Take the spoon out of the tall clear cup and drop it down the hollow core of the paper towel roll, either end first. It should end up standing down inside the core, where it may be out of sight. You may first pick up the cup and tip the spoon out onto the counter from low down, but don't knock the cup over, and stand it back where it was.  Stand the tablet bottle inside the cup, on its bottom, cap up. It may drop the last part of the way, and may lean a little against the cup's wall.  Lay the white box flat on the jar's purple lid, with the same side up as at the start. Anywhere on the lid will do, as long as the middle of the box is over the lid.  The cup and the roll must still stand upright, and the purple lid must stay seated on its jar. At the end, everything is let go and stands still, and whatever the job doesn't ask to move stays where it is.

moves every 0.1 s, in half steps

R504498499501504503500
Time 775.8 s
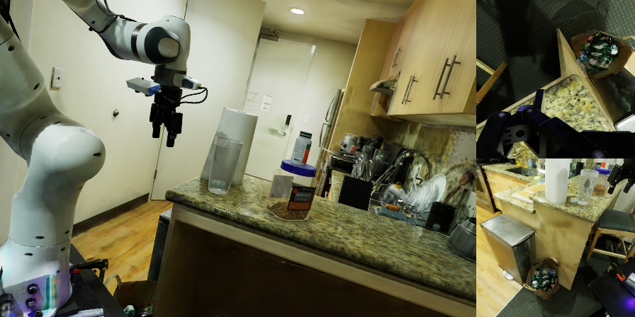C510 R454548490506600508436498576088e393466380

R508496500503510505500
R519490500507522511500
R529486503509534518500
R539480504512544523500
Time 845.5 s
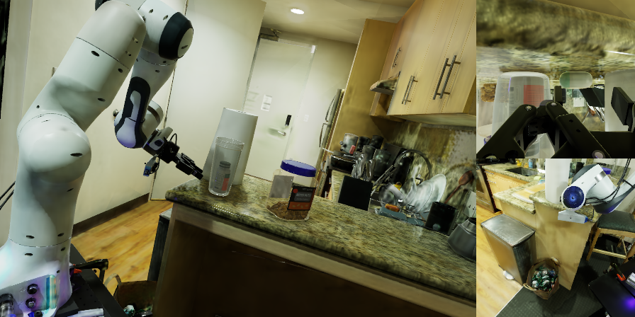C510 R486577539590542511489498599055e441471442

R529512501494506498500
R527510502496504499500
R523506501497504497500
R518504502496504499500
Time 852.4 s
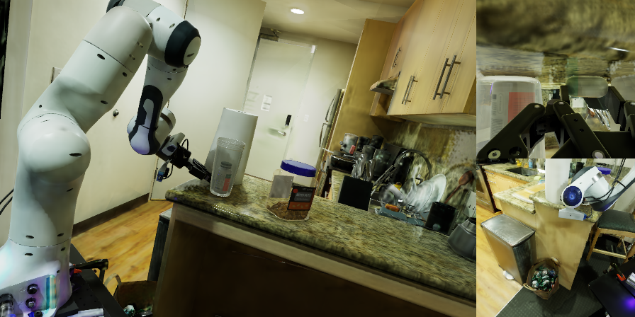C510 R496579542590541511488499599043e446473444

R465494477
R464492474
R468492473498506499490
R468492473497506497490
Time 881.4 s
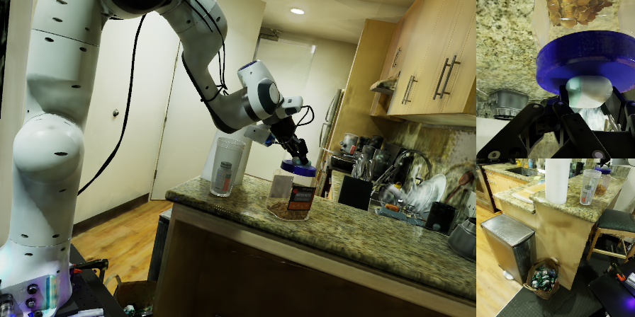C510 R562538505568568529460500592044e437461418

hold
hold
R502498501503500499522
R502498501501500498522
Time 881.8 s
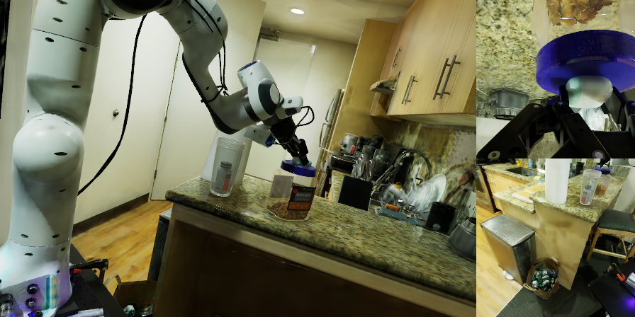C510 R563538505568567529461500592048e437461418

R500498500501500498522
R499498502500500500514
R499496502500500500505
hold
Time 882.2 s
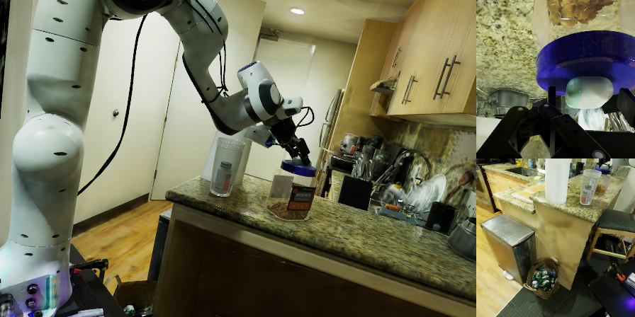C510 R563538505568567529461500592066e437461418

hold
hold
hold
hold
hold
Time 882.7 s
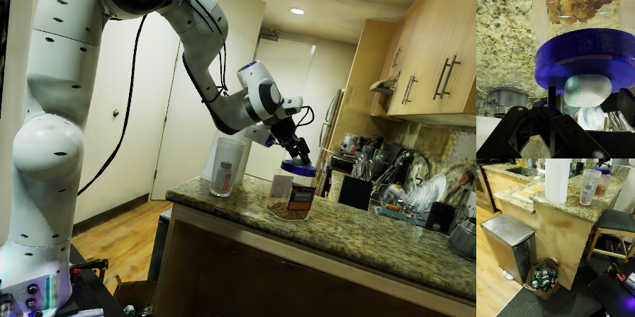C510 R563538506568567530460500592066e437461418

hold
R497492497
R493484496
R482460490
R469438484
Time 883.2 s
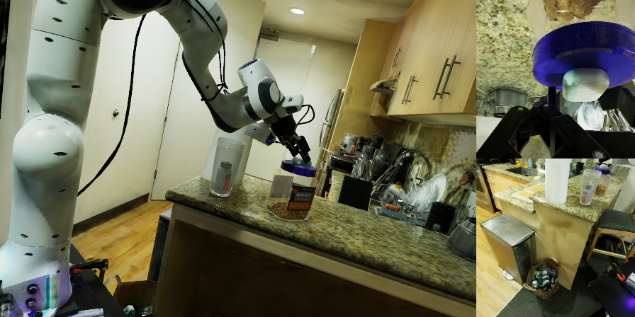C510 R563535506568567531461498592066e436461417

R452418472
R434408465
R430422463
R431442466493500502500
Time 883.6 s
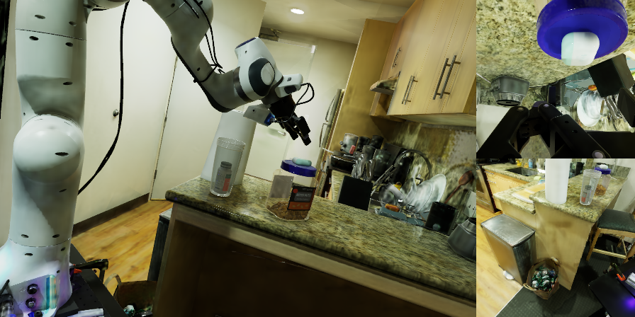C510 R558521504569565531461498592066e427459413

R448472471495500503500
R465496479
R476510482
R483514486496498505500
